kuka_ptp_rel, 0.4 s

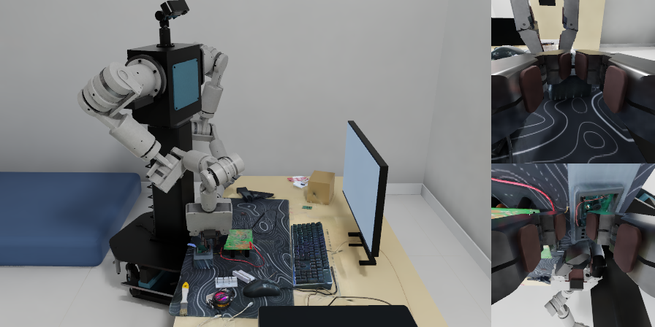R joints 127 -114 -45 -87 157 -128 -146, 278 -240 54, -23 51 -83, -92 -39 2, 40. L joints -70 -89 134 -76 -113 34 135, 222 -194 58, 24 -97 -8, -97 -24 -3, 20. Camera 940 -1678 962, -32 88 -34, 94 34 0

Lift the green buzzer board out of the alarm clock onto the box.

R: PTP_REL {A1 0.74, A2 -0.01, A3 1.02, A4 0.37, A5 -1.05, A6 0.14, A7 -0.82}
L: GRIP(20.1)
